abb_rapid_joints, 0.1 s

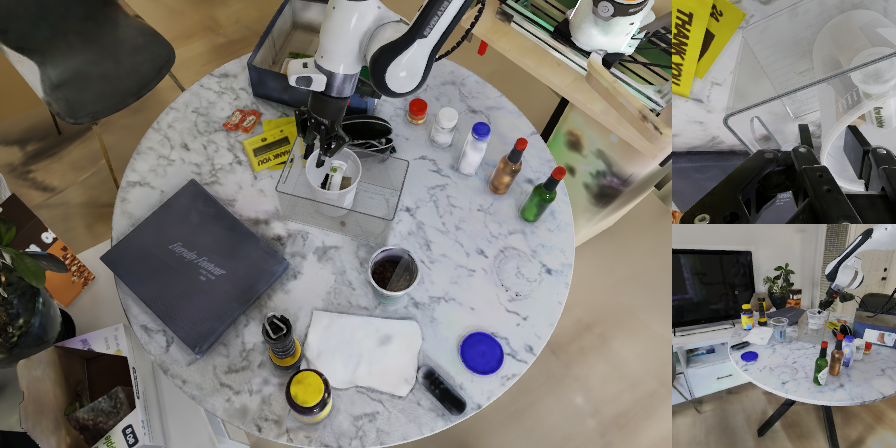R joints -19 47 6 -90 27 159 -45, 759 -182 133, 41 11 -91, -11 99 7, 31. Camera 1135 309 1049, -30 -34 -89, -74 67 0
MoveAbsJ [-19.1,47.3,5.6,-90.0,26.6,159.2,-45.4], vmax, fine, tool0;
g_MoveTo 30.6;

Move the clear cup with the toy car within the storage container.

MoveAbsJ [-18.9,45.9,5.3,-90.8,26.5,158.5,-44.9], vmax, fine, tool0;
g_MoveTo 30.3;
